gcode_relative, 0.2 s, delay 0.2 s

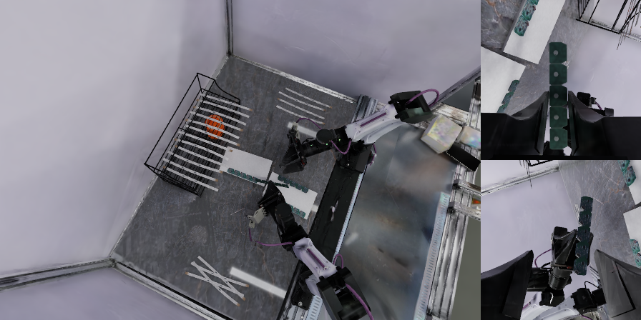R 264 -47 162, 74 63 -26, -30 -4 -95, 80. L 280 39 117, 70 -55 -46, 43 -19 88, 23. Camera 305 291 1142, 12 -28 -95, -91 -42 1

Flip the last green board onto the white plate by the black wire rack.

T1 G91 G1 X0.1 Y0.4 Z0.2 A-0.1 B-0.4 C-0.1 S81.2
T2 G91 G1 X-0.5 Y-4.2 Z2.1 A-2.1 B-0.8 C-1.1 S0.0
